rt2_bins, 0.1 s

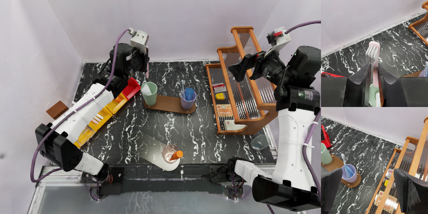R 324 -279 407, 89 42 -18, 43 -90 0, 90. L 429 79 342, 88 -42 -20, -44 -90 -5, 7. Camera -123 11 849, 51 2 -86, 0 -100 -2

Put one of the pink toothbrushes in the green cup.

0 128 128 128 128 128 128 0 126 122 124 132 124 144 255
